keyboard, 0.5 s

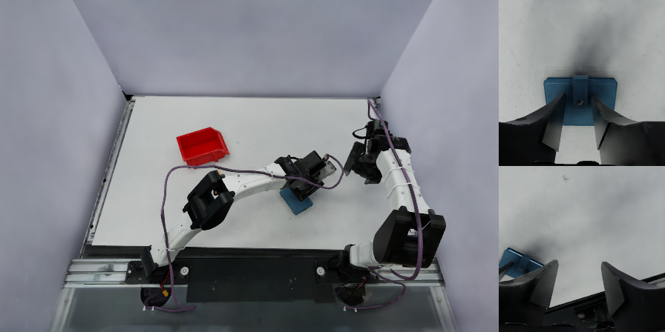R 362 808 446, 16 93 32, 89 0 -45, 60. L 189 909 434, 43 86 26, 52 0 -86, 34. Camera 946, 0 86 51, 100 0 0

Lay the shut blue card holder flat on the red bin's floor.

L> s1 x18
